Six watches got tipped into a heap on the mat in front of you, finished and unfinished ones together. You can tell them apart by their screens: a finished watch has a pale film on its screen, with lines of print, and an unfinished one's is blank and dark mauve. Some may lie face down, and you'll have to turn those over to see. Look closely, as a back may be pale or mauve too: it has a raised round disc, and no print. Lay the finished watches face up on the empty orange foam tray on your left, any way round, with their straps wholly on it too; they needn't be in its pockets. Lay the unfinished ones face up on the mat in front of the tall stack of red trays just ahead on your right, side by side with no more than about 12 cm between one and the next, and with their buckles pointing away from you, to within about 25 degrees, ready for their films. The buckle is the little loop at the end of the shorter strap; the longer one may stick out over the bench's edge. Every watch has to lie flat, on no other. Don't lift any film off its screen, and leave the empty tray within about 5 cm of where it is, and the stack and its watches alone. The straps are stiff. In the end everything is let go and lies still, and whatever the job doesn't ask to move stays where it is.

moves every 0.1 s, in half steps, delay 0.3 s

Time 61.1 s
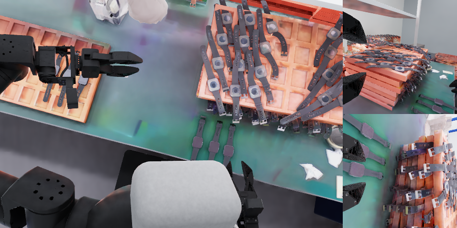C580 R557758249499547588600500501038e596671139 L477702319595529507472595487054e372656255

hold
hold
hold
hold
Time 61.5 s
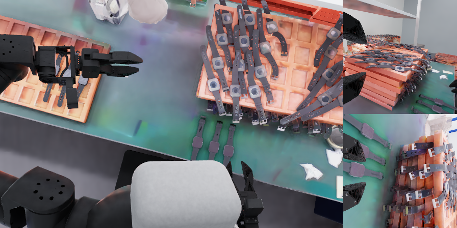C580 R557758248499547588600500501038e596671139 L477702319595529507472595487054e372656255

hold
hold
hold
hold
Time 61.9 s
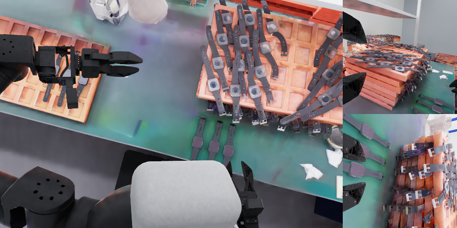C580 R557758249499547588600500501038e596671139 L477702319595529507472595487054e372656255

hold
hold
hold
hold
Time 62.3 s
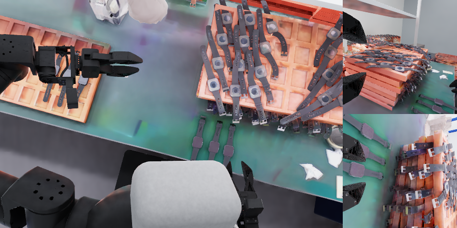C580 R557758249499547588600500501038e596671139 L477702319595529507472595487054e372656255

done
